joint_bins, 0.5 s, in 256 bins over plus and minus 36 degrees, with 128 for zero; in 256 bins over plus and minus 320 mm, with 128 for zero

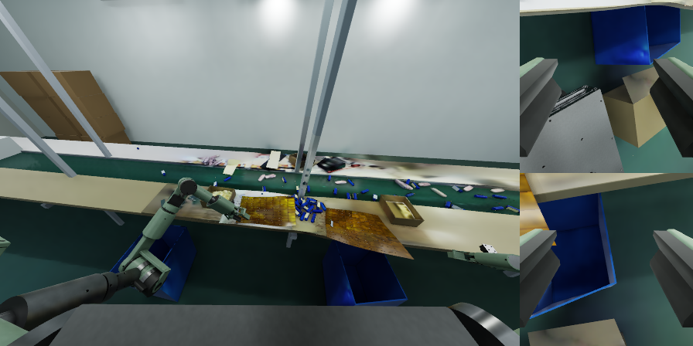R joints 60 -65 -25 -93 56 78 -20, 374 -850 154, 47 -16 -87, -31 -95 1, 54. L joints 53 97 -79 -89 -45 92 -30, 555 92 167, 3 -66 -75, -24 -73 64, 53. Torso joints 688. Base. Head 0 37. Camera 102 2 818, 79 1 -61, 1 -100 0

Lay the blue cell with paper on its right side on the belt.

128 128 128 128 128 128 128 180 128 128 128 128 128 128 128 179 128 138 129 131 128 128
